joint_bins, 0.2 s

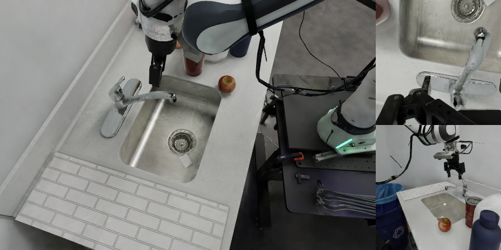R joints -15 10 16 -105 -6 123 9, 644 -3 202, 15 -3 -99, 8 100 -2, 87. Camera 530 432 747, 3 -45 -89, -100 -7 0

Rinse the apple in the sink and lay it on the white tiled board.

121 100 124 90 138 137 106 255
